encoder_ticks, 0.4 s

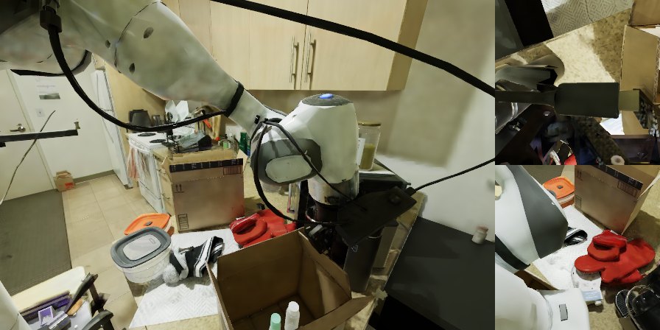R joints -4 22 -29 -113 25 146 -116, 587 -343 265, 28 -9 -96, -89 35 -29, 52. Camera 187 -458 611, 65 67 -36, 72 -70 0
2007,2297,1721,767,2336,3711,728,52

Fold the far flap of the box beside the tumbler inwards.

2012,2257,1736,660,2349,3796,698,52
